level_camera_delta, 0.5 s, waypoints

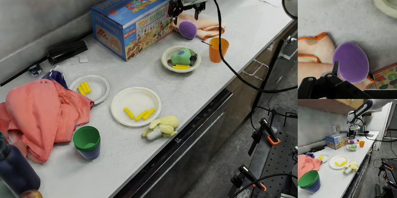R 144 705 1014, 2 100 3, -95 2 -30, 88. Camera 802, -1 77 64, 100 1 0

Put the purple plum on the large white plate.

R518508535497499501499
